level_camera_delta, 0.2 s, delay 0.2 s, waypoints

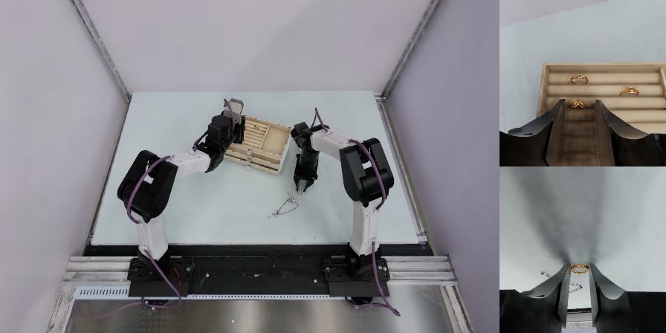R 179 939 472, -1 100 -7, 97 0 -25, 20. L -48 815 658, 34 29 89, 93 -1 -36, 32. Camera 952, -1 86 51, 100 1 0

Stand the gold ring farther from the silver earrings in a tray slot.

R500469495500500500490 L500472506515499496501
